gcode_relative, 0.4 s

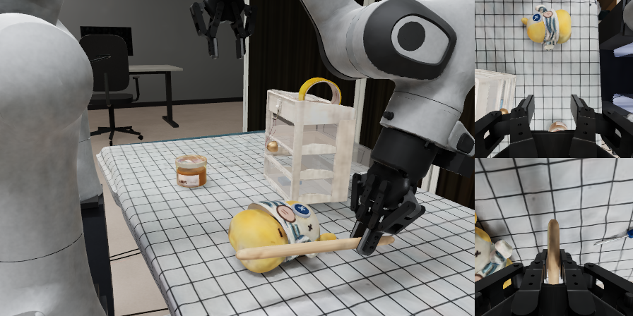R 424 -317 106, -37 0 -93, -5 -100 2, 14. L 336 43 353, 2 -19 -98, -100 -7 0, 45. Camera 93 -716 372, 32 90 -29, 94 -33 1

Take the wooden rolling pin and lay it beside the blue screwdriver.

T1 G91 G1 X1.2 Y-3.6 Z-44.4 A0.3 B-0.4 C0.8 S0.2
T2 G91 G1 X0.8 Y-0.4 Z0.2 A0.0 B0.0 C0.0 S44.6
